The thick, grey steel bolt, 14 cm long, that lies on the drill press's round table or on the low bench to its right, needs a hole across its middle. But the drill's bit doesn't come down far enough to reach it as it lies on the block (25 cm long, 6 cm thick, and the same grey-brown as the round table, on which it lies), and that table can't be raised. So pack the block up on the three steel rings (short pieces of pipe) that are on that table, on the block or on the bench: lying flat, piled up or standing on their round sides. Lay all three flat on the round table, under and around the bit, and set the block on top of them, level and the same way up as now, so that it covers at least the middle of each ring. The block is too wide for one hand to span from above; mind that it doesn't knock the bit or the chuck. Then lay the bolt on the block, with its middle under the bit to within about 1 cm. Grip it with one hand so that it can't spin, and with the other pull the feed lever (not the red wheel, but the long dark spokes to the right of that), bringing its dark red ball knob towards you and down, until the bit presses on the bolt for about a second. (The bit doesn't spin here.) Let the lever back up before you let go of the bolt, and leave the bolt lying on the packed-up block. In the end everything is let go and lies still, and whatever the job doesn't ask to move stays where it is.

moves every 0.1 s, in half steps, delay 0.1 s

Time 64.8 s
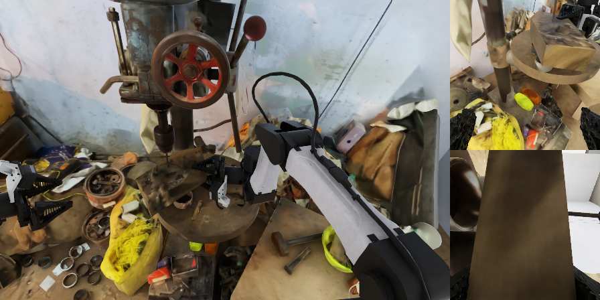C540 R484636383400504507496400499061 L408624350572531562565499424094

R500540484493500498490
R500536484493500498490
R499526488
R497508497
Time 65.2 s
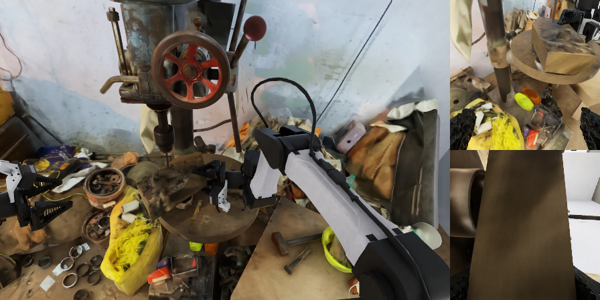C540 R484641381400505506495400502061 L408624350572531562565499424094

hold
hold
hold
hold
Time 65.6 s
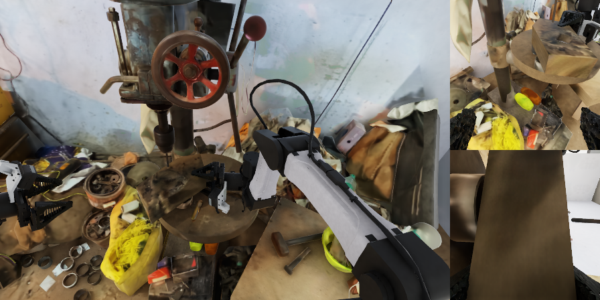C540 R484641381400505506495400501061 L408624350572531562565499424094

R501500504498500500514
R500500502498500500510
R500502502498500500508
R502508493
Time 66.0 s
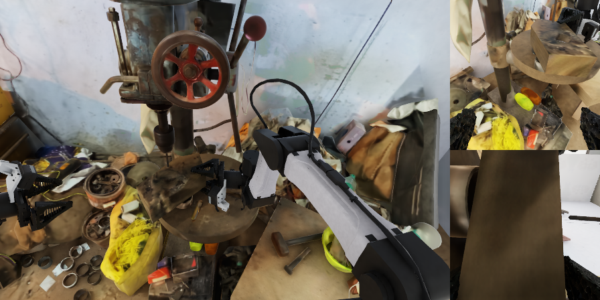C540 R483640382400504506495400499071 L408624350572531562565499424094

R504510493493500498500
R504510493493500498500
R504510493493500498500
R504510493
R502508493
R503506495
